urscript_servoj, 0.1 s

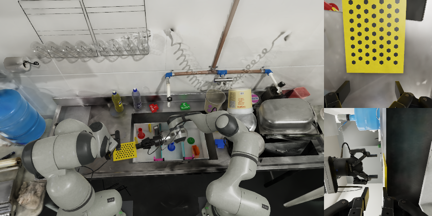R joints -21 76 45 -108 60 128 -69, 410 154 22, -24 97 0, -1 0 -100, 29. L joints 13 8 -7 -159 8 168 80, 380 337 27, 0 0 -100, -99 -13 0, 84. Camera -122 16 1250, 56 -3 -83, -5 -100 0
servoj([-0.3680, 1.3196, 0.7887, -1.8836, 1.0495, 2.2352, -1.2068]) # right
rq_move(170) # right
servoj([0.2293, 0.1467, -0.1228, -2.7784, 0.1454, 2.9346, 1.3952]) # left
rq_move(13) # left

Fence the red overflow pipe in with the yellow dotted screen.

servoj([-0.3508, 1.3449, 0.7923, -1.8673, 1.0523, 2.2497, -1.2159]) # right
rq_move(169) # right
servoj([0.2275, 0.1467, -0.1215, -2.7784, 0.1444, 2.9357, 1.3959]) # left
rq_move(12) # left
